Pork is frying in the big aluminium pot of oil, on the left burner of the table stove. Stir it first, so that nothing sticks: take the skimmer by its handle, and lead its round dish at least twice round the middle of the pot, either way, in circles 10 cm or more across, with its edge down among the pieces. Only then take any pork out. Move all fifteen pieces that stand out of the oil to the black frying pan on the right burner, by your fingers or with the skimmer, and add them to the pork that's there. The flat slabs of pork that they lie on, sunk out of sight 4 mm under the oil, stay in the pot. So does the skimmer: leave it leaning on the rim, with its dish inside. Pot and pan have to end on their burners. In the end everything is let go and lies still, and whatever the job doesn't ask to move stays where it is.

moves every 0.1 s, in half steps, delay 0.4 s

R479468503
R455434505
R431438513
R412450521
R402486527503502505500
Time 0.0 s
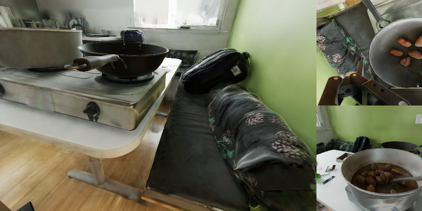C529 R457461353536593503424527559088e350394262

R404512529504502507500
R408532528504502509495
R411540525504502509495
R411542525504502509495
R411540527506502508500
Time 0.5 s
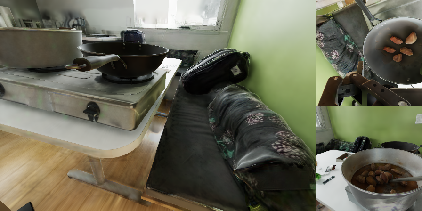C529 R444454358536593504424528559088e347395259

R411538527506502508500
R412536529507502506500
R414536532509502504500
R415536534509502504500
R416536532509502504495
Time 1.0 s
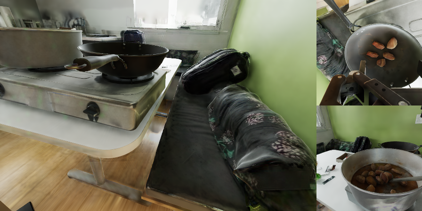C529 R429462364532595504423523559082e345396258

R416536532509502506495
R417536533509502506494
R417536533509502506500
R417536535509502506500
R416538537509502506500
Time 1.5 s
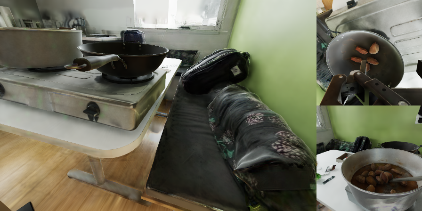C529 R414469371529596506422520559077e344396257

R416538537509502506500
R416538539507502506500
R416538539506502508495
R414536538506502508495
R414536540506502508495
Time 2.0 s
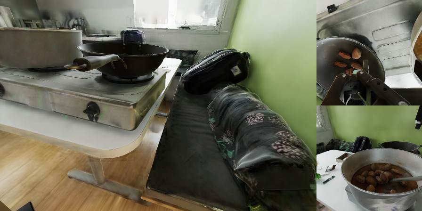C529 R399476377526596509421516560074e343396257

R414534538506502508500
R412534540506502508500
R412532538506502508500
R412532540506502508500
R412530540506502510500
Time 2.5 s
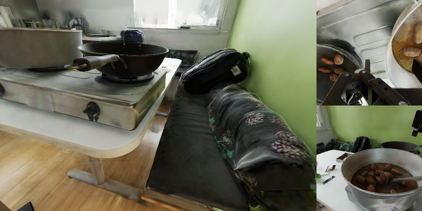C529 R383482383523597511421512560068e344396259

R409528541506502510494
R409526541506502510494
R409524543506502510494
R408524545506502510500
R432516534504502509500
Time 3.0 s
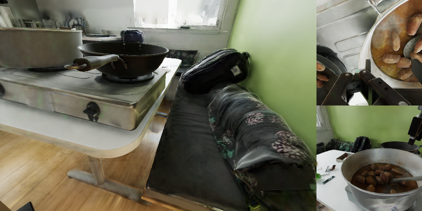C529 R368489389521597514420508560066e345395263

R436514533504502509500
R443512531504502509500
R443510531504502507500
R452508525502502507500
R464512522
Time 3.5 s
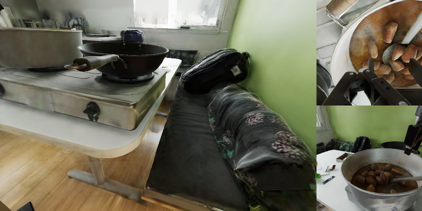C529 R355493394518597516420505560060e346394268

R474516520
R482518520
R487518519
R489516520
R493514519
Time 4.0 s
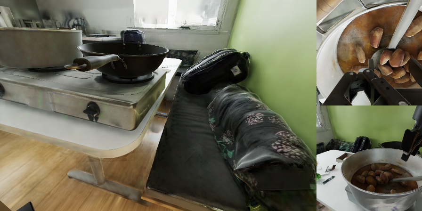C529 R347496397515597517420502560060e347394272

R493512519
R495508519
R498504518
R498500516
R500496515
